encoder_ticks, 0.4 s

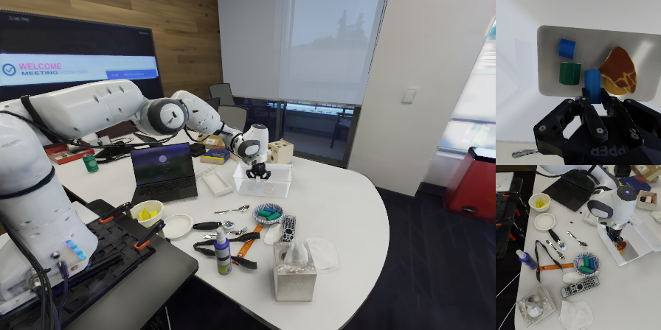R joints -8 79 -12 -52 23 134 129, 758 -182 59, 11 7 -99, 41 -91 -2, 28. Camera -55 -627 654, 75 47 -46, 52 -85 -2
1957,2951,1908,1458,2313,3570,3520,28

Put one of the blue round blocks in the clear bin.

1952,2969,1912,1485,2314,3564,3544,44
